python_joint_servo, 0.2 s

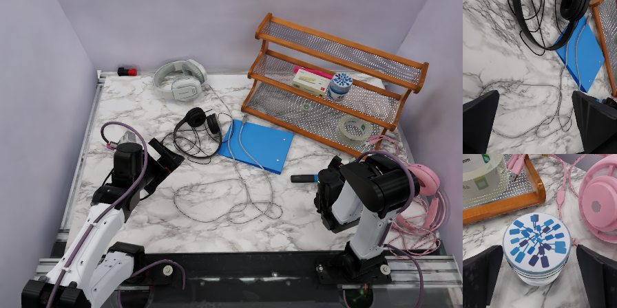R joints 20 106 8 75 66 20, 283 -358 41, 66 -73 -17, -74 -67 2, 87. L joints -11 51 30 -16 5 -52, 270 214 139, 77 -23 -60, 31 -69 66, 89. Camera -160 37 961, 50 0 -87, 0 -100 0
right.servo_j([0.348, 1.851, 0.148, 1.306, 1.160, 0.351])
right.gripper.move(0.087)
left.servo_j([-0.184, 0.882, 0.517, -0.279, 0.092, -0.902])
left.gripper.move(0.089)

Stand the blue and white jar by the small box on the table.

right.servo_j([0.402, 1.593, 0.168, 0.912, 1.218, 0.417])
right.gripper.move(0.088)
